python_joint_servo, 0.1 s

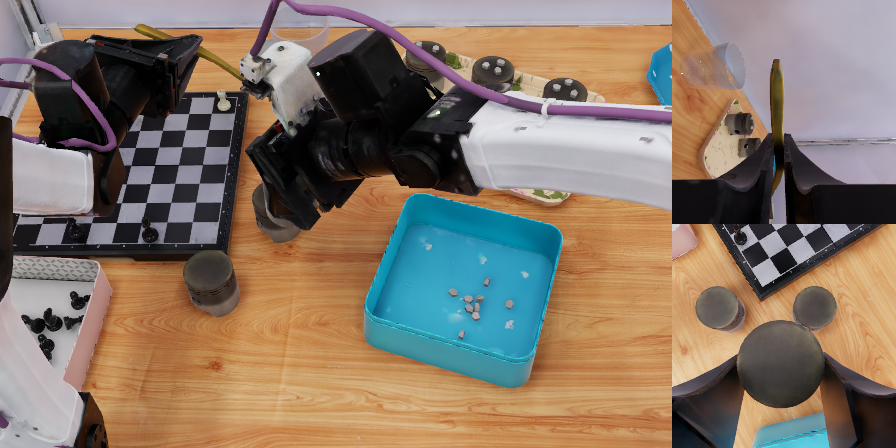R joints 54 105 80 -10 -5 -3, 291 117 153, 41 71 -58, 87 -50 0, 56. L joints 2 91 39 48 12 -79, 459 249 201, 98 -18 -7, 4 -18 98, 7. Camera -245 9 765, 62 8 -78, 6 -100 -5
right.servo_j([0.947, 1.825, 1.388, -0.180, -0.083, -0.056])
right.gripper.move(0.056)
left.servo_j([0.034, 1.597, 0.689, 0.842, 0.210, -1.380])
left.gripper.move(0.007)

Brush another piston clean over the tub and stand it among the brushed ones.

right.servo_j([0.984, 2.016, 1.421, -0.113, -0.167, -0.139])
right.gripper.move(0.040)
left.servo_j([0.017, 1.580, 0.706, 0.887, 0.220, -1.415])
left.gripper.move(0.000)
